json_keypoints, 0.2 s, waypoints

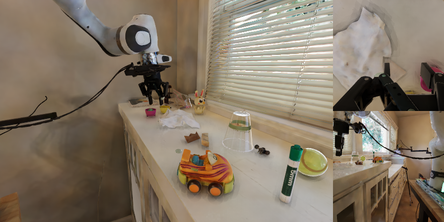R 654 98 95, 16 1 -99, -37 93 -4, 51. Camera 194 -461 263, 66 70 -28, 73 -69 -1
{"arm": {"points": [635.3, 96.4, 213.9, 667.0, 65.3, 97.0, 641.0, 131.0, 93.8]}}

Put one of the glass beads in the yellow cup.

{"arm": {"points": [613.4, 64.0, 214.1, 641.5, 43.3, 95.9, 618.2, 94.4, 94.8]}}
